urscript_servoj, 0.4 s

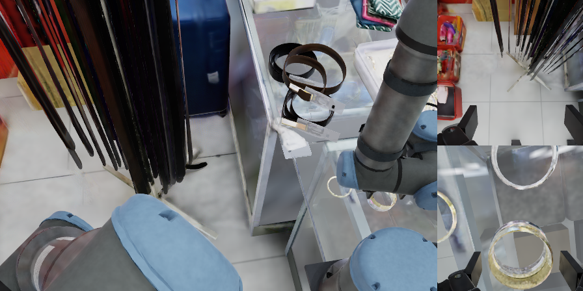R joints -106 -132 -147 8 90 -7, 276 -521 33, 0 0 -100, -17 -98 0, 80. L joints -44 -55 -112 -84 70 41, 377 370 608, 47 -2 -88, 0 -100 2, 88. Camera -152 -15 1032, 54 -9 -83, -16 -99 0
servoj([-1.8507, -2.2961, -2.5577, 0.1379, 1.5711, -0.1184]) # right
rq_move(24) # right
servoj([-0.7706, -0.9522, -1.9474, -1.4716, 1.2174, 0.7195]) # left
rq_move(0) # left

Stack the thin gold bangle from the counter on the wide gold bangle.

servoj([-1.8446, -2.2426, -2.5669, 0.0941, 1.5711, -0.1124]) # right
rq_move(23) # right
